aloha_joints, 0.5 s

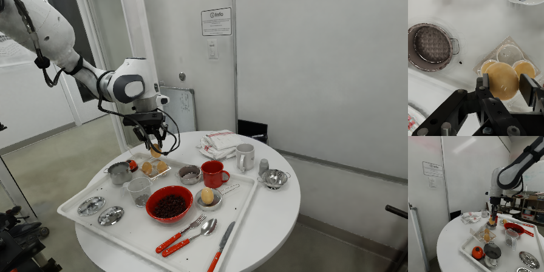R joints 19 40 -13 -98 14 138 -31, 667 102 172, 1 3 -100, -52 85 2, 38. Camera 149 -517 598, 72 52 -46, 54 -84 -9
[0.340, 0.700, -0.223, -1.710, 0.240, 2.412, -0.547, 0.44]

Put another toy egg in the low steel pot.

[0.207, 0.808, -0.232, -1.516, 0.222, 2.305, -0.655, 0.00]
